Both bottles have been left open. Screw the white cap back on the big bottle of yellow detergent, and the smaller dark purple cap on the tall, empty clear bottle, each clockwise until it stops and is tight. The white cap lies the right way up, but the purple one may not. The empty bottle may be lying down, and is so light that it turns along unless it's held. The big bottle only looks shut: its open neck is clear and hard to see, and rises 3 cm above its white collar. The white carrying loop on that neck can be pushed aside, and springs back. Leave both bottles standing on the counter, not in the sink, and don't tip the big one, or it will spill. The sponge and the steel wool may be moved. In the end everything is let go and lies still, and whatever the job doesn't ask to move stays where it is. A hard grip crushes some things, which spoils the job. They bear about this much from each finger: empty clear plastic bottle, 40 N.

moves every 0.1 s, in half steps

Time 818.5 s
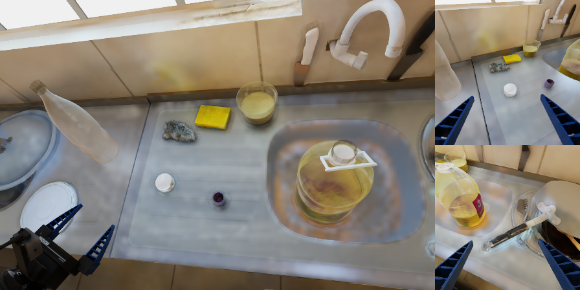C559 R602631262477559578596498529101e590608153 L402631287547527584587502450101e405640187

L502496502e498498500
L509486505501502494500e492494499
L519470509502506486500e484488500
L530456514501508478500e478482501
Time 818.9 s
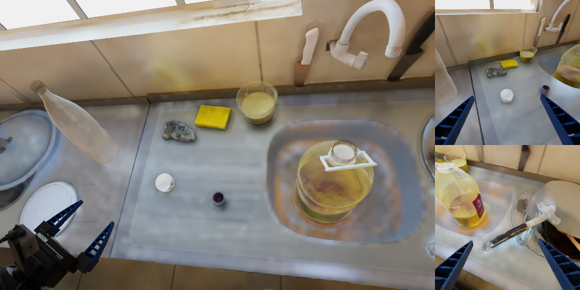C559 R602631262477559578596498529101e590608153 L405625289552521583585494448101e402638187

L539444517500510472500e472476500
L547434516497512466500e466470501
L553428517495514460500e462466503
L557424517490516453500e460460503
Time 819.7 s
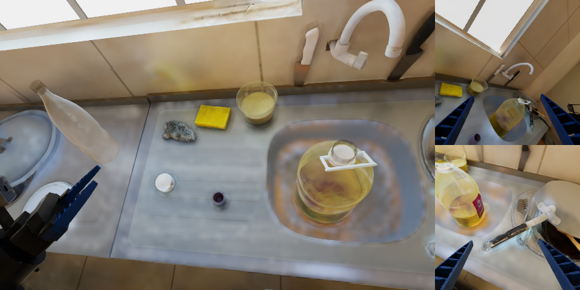C559 R602631262477559578596498529101e590608153 L425594297572490569545432443101e387622190

L537446535452516432500e458440520
L528460545444514429500e461438523
L521478554438512430500e463438527
L514500561432508432500e468438531
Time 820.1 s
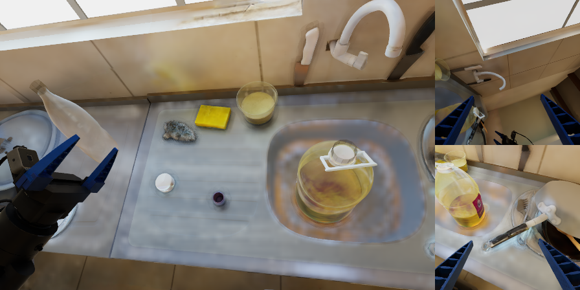C559 R602631262477559578596498529101e590608153 L430585307569480569495403477101e379610195

L509522567429504435500e472440532
L505546570425500438500e477442535
L503568566423498442500e481444537
L500584559424494448500e485448536
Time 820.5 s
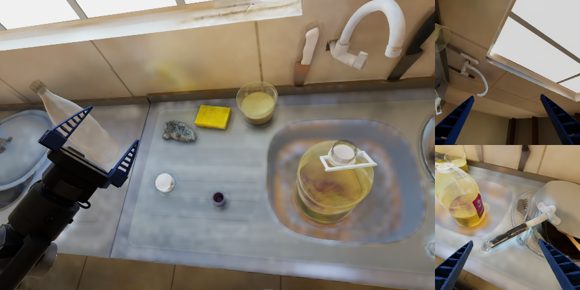C559 R602631262477559578596498529101e590608153 L430594321561490578451418528101e375598202

L497598551425490454500e489452536
L497606539430486459500e491456536
L496606527437486464500e494462533
L496602515441486470500e496468531
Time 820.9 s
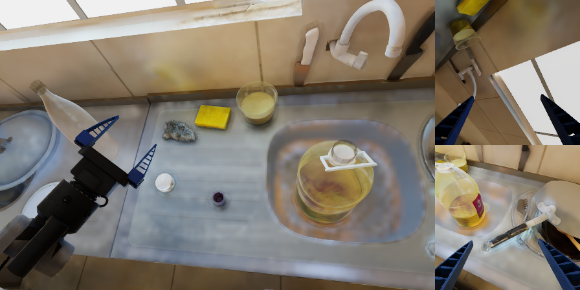C559 R602631262477559578596498529101e590608153 L429614329554514583427458554101e373589209

L493592507451486478500e498474527
L496576499459488483500e499480520
L497558496470492488500e500486516
L499534496485496494500e499492510
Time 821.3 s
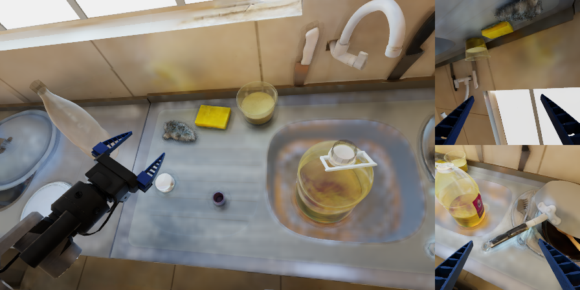C559 R602631262477559578596498529101e590608153 L428628330550529582419481556101e372585213

L498514498494498499500e501498504
L498506500
hold
hold
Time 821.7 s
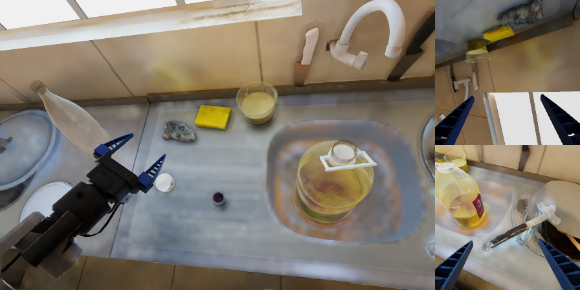C559 R602631262477559578596498529101e590608153 L428629330550530581419483556101e372585214

hold
L494504503498498500500e500500500
L483510510494494503500e499494508
L471518522489488506500e500486518
L456526530483484506500e502476528
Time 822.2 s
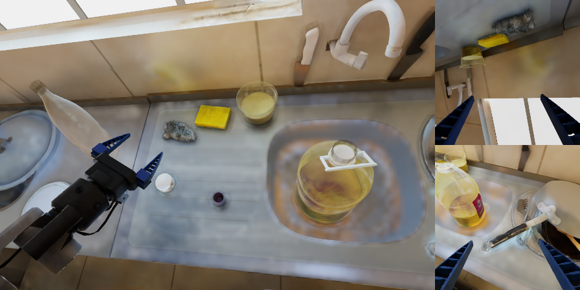C559 R602631262477559578596498529101e590608153 L423632333544537582416484552101e373583217

L444534536479480509500e503470536
L436540537473476512500e506468544
L436542535469474512500e509464549
L439544528467472511500e514462557
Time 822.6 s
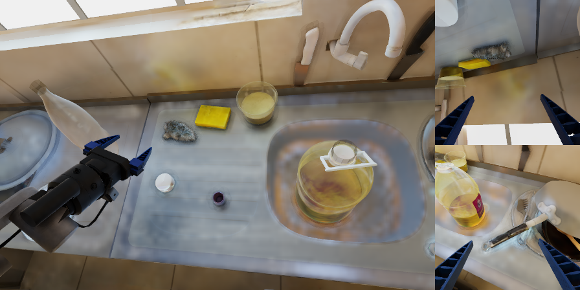C559 R602631262477559578596498529101e590608153 L408642341522559578408487536101e375575228

L444546522463472513500e519462562
L455546512461474511500e523462567
L470542502459476510500e527466567
L486544488457478508500e531470568
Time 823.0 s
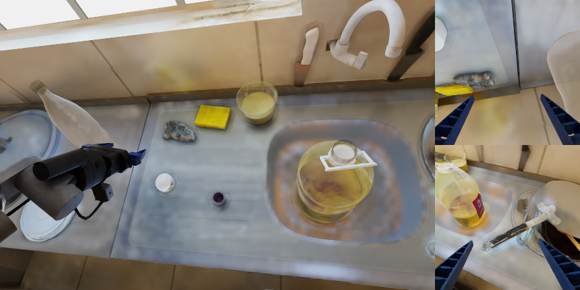C559 R602631262477559578596498529101e590608153 L401652341506579561403489523101e379568240

L505540479456480506500e538472570
L520532471456484506500e541476567
L537528463458488504500e541482563
L546526455458490500500e542488559
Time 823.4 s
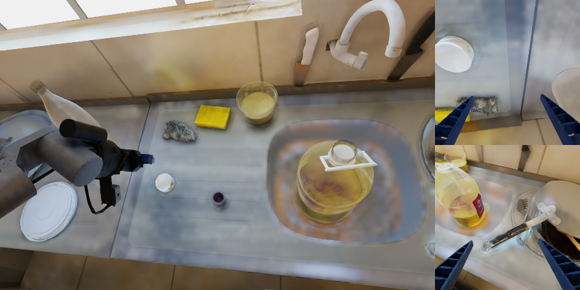C559 R602631262477559578596498529101e590608153 L406659334498595533401493514101e387564253

L554520452459492497500e542492555
L556514454464496499500e539494547
L555510456469498498500e534498540
L549506461475498497500e528500530
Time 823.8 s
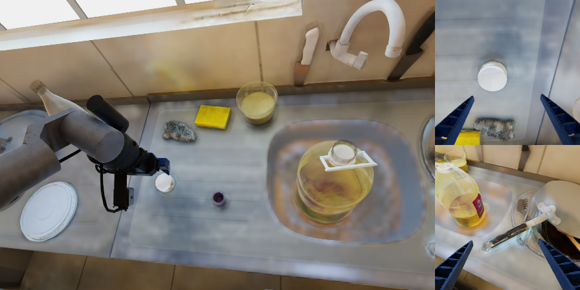C559 R602631262477559578596498529101e590608153 L417662324498600508401497512101e395562262

L536504471481500496500e521500521
L522502483488500498500e514500514
L507502493e505502505
hold
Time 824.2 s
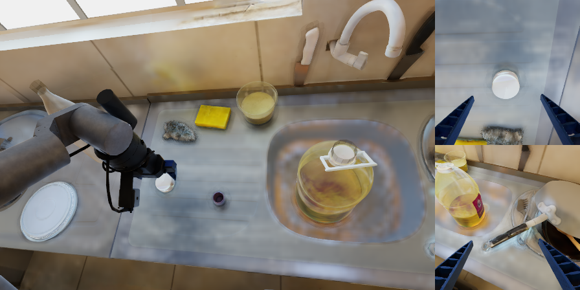C559 R602631262477559578596498529101e590608153 L421662321500600500401500512101e397563265

hold
hold
hold
L500522502e503506508
L505564503e513520522
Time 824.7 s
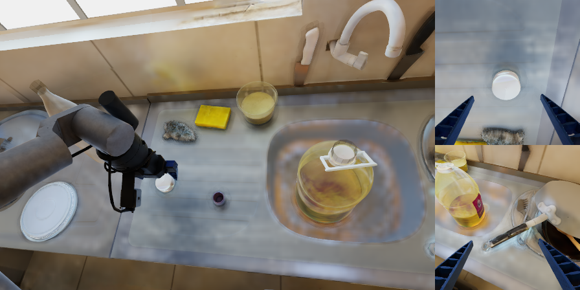C559 R602631262477559578596498529101e590608153 L422666322500600501401500512101e398563266

L504576497e516524526
L499544492e508514513
L498512498
hold
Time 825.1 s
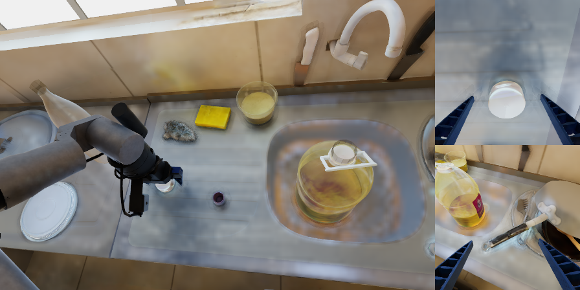C559 R602631262477559578596498529101e590608153 L422673321499600500401499512101e400566269

hold
hold
L502500500502500500460
L502500500500500500460
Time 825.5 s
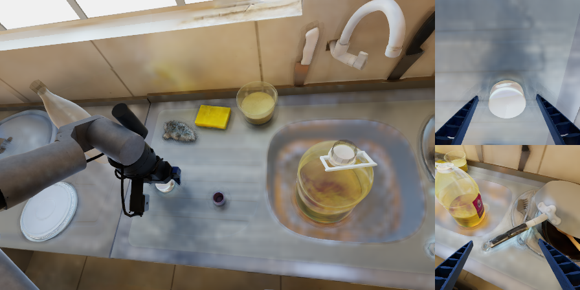C559 R602631262477559578596498529101e590608153 L422673321500600500401499512078e400566269

L502500500500500500460
L500500500500500500460
L500500500500500500460
L500500500500500500460
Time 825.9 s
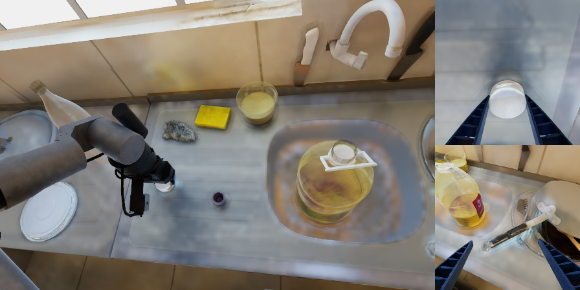C559 R602631262477559578596498529101e590608153 L422673321500600500401500512052e400566269

L500500500500500500460
L500500500500500500460
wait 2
L500488500
L500476500
